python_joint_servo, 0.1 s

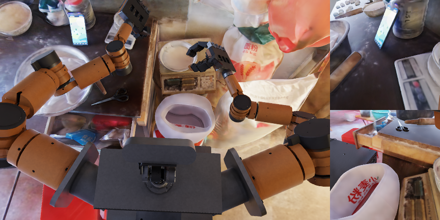R joints 127 -70 26 88 -47 -60 -43, 500 -122 123, -20 80 -56, -87 12 47, 76, tips -96 -69 154, -122 -147 154, -98 -167 151, -37 -90 43, -18 -109 36. L joints -147 -81 -42 54 -154 41 -31, 714 191 114, 8 52 -85, 96 20 22, 51, tips -97 74 149, -103 124 152, -79 143 150, -36 90 43, -18 109 35. Camera -153 -10 1214, 35 1 -94, 4 -100 1
right.servo_j([2.217, -1.228, 0.450, 1.544, -0.816, -1.052, -0.743])
right.gripper.move(0.076)
right.move_thumb(-0.096, -0.069, 0.154)
right.move_index(-0.122, -0.147, 0.154)
right.move_middle(-0.098, -0.167, 0.151)
right.move_ring(-0.037, -0.090, 0.043)
right.move_little(-0.018, -0.109, 0.036)
left.servo_j([-2.562, -1.422, -0.737, 0.942, -2.694, 0.724, -0.537])
left.gripper.move(0.051)
left.move_thumb(-0.097, 0.074, 0.149)
left.move_index(-0.103, 0.124, 0.152)
left.move_middle(-0.079, 0.143, 0.150)
left.move_ring(-0.036, 0.090, 0.043)
left.move_little(-0.018, 0.109, 0.035)

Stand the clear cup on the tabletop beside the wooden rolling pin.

right.servo_j([2.156, -1.103, 0.463, 1.641, -0.902, -0.899, -0.655])
right.gripper.move(0.084)
right.move_thumb(-0.096, -0.067, 0.155)
right.move_index(-0.128, -0.154, 0.152)
right.move_middle(-0.104, -0.174, 0.150)
left.servo_j([-2.541, -1.389, -0.807, 0.936, -2.710, 0.689, -0.505])
left.gripper.move(0.044)
left.move_thumb(-0.098, 0.075, 0.148)
left.move_index(-0.100, 0.121, 0.151)
left.move_middle(-0.076, 0.138, 0.150)
left.move_little(-0.019, 0.109, 0.034)
